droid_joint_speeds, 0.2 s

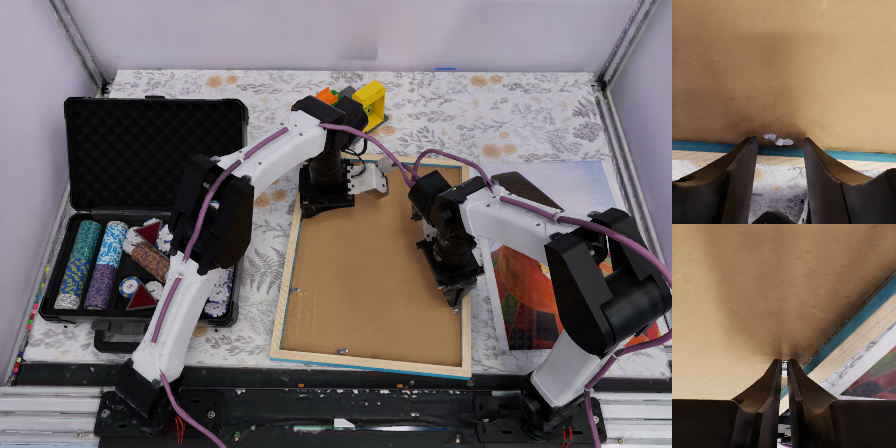R joints 30 96 57 -53 1 12, 202 -182 31, 0 -3 -100, 31 -95 3, 7. L joints -34 139 121 -72 1 53, 389 72 32, 1 -3 -100, -100 -5 -1, 35. Camera -186 -5 929, 51 3 -86, 2 -100 -2

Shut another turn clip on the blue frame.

[0.01, 0.00, -0.01, 0.01, 0.00, 0.01, 1.00, 0.04, 0.00, 0.12, -0.08, 0.00, -0.30, 0.59]
